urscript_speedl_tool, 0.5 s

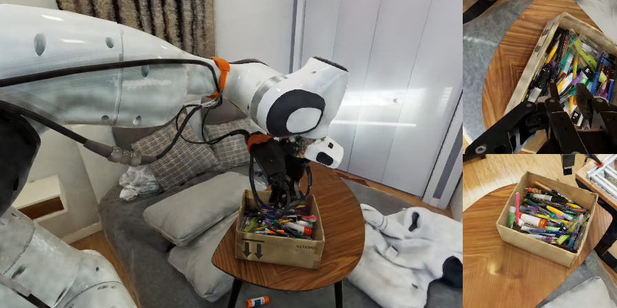R 100 389 485, -21 97 12, -27 -18 95, 20. Camera 586, -1 45 89, 100 3 0

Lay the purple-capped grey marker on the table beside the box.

speedl(in_tool([-0.080, 0.072, 0.016, -0.21, -0.02, 0.23]), a=5)
rq_move(192)
